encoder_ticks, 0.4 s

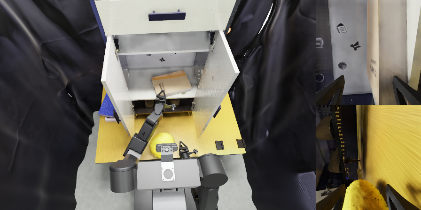R joints 24 3 8 -79 -89 22 2, 282 -144 61, 96 19 -23, -22 -4 -97, 56. L joints 28 0 -32 99 -68 -37 -26, 551 -16 391, 96 -25 -10, -11 -1 -99, 67. Camera -107 35 1449, 48 -1 -88, -5 -100 -2
2317,2078,2139,1149,1041,2295,2074,56,2370,2049,1689,3178,1275,1625,1750,67

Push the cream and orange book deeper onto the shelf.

2317,2078,2139,1149,1041,2295,2074,56,2421,2009,1711,3093,1289,1660,1793,68
